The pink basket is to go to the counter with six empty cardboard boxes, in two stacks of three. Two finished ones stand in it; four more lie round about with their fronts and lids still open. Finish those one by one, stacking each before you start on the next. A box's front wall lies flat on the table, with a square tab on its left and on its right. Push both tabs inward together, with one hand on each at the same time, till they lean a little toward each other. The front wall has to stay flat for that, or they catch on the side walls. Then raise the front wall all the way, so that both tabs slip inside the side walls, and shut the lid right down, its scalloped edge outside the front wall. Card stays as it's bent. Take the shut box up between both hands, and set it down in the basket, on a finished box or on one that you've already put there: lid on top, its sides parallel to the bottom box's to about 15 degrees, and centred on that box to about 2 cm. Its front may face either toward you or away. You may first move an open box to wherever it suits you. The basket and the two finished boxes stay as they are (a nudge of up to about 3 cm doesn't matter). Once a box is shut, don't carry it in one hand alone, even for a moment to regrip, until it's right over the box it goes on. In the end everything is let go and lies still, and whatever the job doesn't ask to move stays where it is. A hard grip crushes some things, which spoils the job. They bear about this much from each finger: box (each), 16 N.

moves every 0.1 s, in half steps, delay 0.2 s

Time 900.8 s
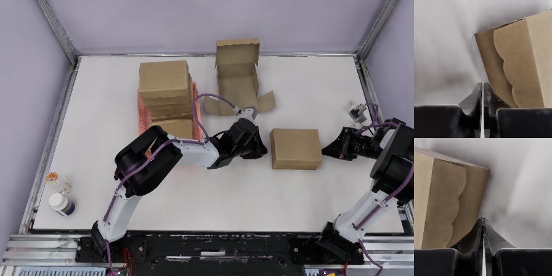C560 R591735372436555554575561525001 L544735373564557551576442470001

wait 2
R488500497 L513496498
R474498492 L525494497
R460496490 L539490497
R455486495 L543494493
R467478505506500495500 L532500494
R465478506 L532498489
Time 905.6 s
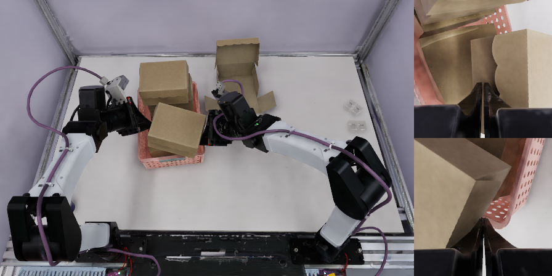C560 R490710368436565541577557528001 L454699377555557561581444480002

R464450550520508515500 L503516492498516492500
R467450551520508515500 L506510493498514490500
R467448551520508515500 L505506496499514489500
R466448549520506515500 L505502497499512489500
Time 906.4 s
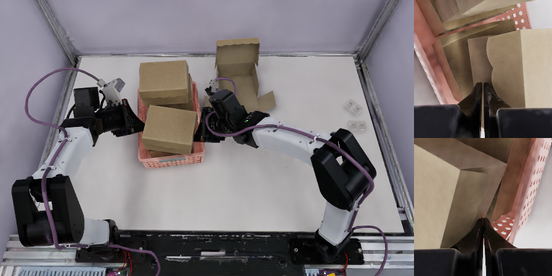C560 R486713372437566542578557527001 L449706379556560558581444480002

R475440541520506515500 L514488493504512489500
R476440538520506515500 L516488492503512488500
R478442537520506515500 L516488492503512488500
R479446534518506516500 L518488491501512488500
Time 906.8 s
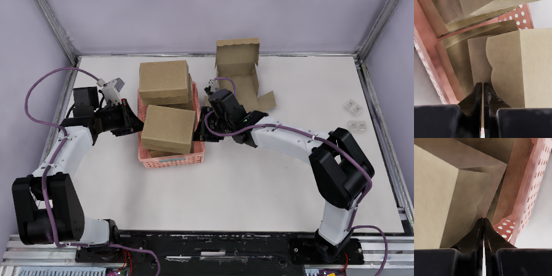C560 R486713373437565543578557527001 L448706379556560558581445479002

R481456525515504513500 L522488490501512488500
R482464517512500512500 L524490489501512488500
R484468512510500511500 L524492486498510487500
R484470508508498512500 L524494484497510488500
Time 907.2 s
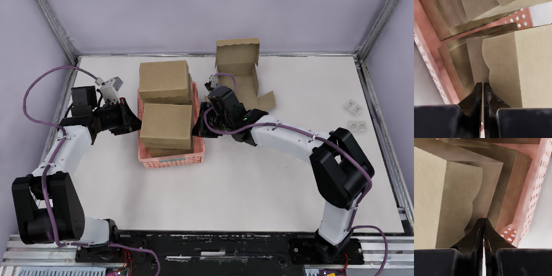C560 R485710377438562548578556528001 L447705380556559559581446478002

R482472504505496511500 L523496483495510489500
R483474501505496511500 L525498482495510489500
R483474501505496511500 L525498482495510489500
R482476500504496509500 L525498482494510487500
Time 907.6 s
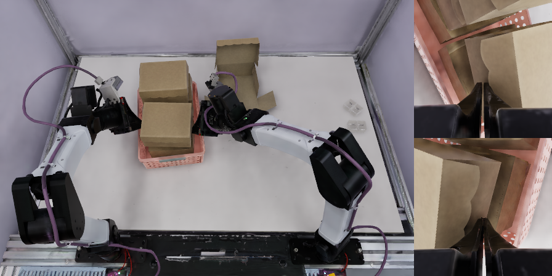C560 R485709378439561550578556527001 L447705381556558559581446477002

R482476500504496509500 L523498483494510487500
R481486498502494508500 L523508483490508487500
R481496498501494506500 L525518482488508488500
R482510495498494505500 L525530482483508488500
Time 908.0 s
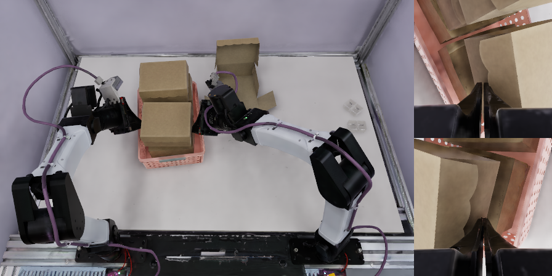C560 R485709378439561551578556527001 L447705381556558559581446476002

R482520495497494504500 L525534482481508487500
R481522493495494504500 L525534482481508487500
R481514493497494504500 L525524482485508487500
R481510493498494505500 L524516480488508488500
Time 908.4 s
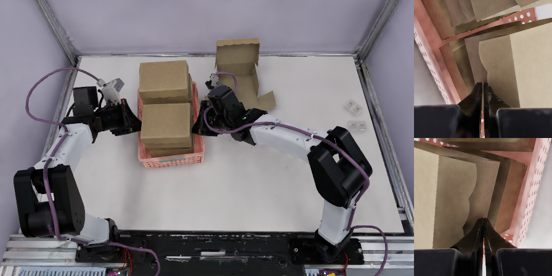C560 R485711379440562550579555526001 L447709381557560556580444479002

R481508493498494505500 L524512480488508488500
R481510492498494505500 L525516482488508488500
R481512492495494504500 L525518482485508487500
R481512492495494504500 L525518482485508487500
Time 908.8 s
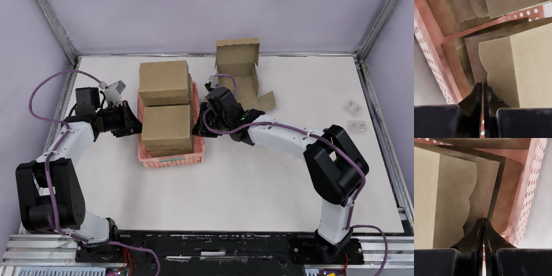C560 R485714379441564549580554525001 L447713381557562554580443481002

R481508492498494505500 L525512482488508488500
R481500492499492507500 L525504482491508486500
R480496490499492507500 L524504480490506489500
R480494490499492507500 L524504480490506489500
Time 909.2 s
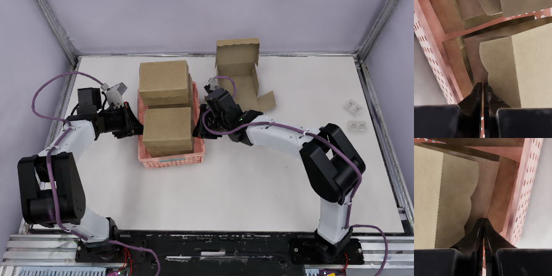C560 R486717379442566549581553524001 L447715381558564551579442483002

R480494490499492507500 L524504480490506489500
R480494490499492507500 L524504480490506489500
R480494490499492507500 L522504481490506489500
R480494490499492507500 L524504480490506489500
R480494490499492507500 L524504480490506489500
R510494489499498507500 L504504485492500488500
R541496487496502506500 L486504489492494488500
R547498487495504504500 L484504490492494488500
R558502486494502501500 L464500495492494493500
R564510496493502494500 L445500500492494497500
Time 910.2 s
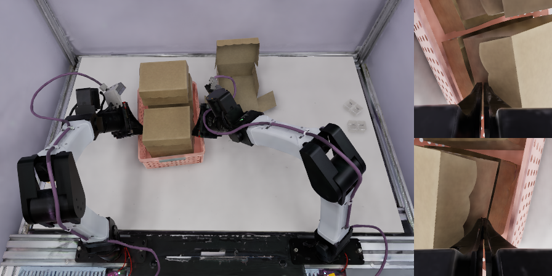C560 R485716380440563550579555525001 L447714381559562551578439483002

R568514490489500492500 L433490499491494500500
R572514479488500488500 L436478495495496503500
R577510475491500482540 L459454475503504505500
R581508475493500477540 L478438462508508507500
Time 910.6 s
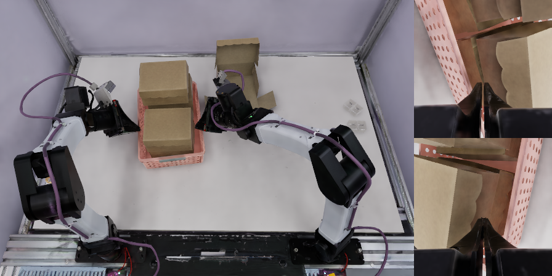C560 R489710383438558552577560524001 L440713382560560552576436486002

R577522475492500475532 L487444459509508509500
R580536487493504470506 L510432455514510511500
R582544495494504468500 L528430456517510512500
R587544505494506465500 L541430452519510511500
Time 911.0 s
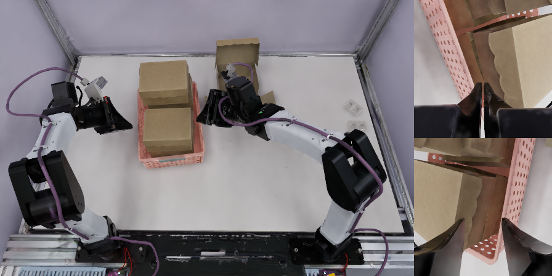C560 R494704384439556555577559526043 L437705380561559552576438481002

R579538503496506469500 L535446461513508509500
R575532509499508470500 L544462462511506510500
R571526515500506471500 L552480460509504509500
R576522524502508471500 L568482457510504511500
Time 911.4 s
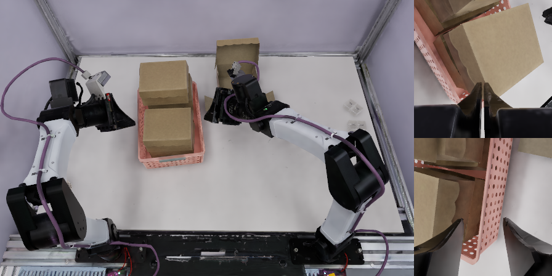C560 R501706387444560558581553524045 L443694375563555555576444468002

R568522518501508473500 L547494464507496510500
R568532518498508472500 L543504473508492512500
R568542517497506470500 L543518479508488512500
R572542526496508469500 L558524477510490513500
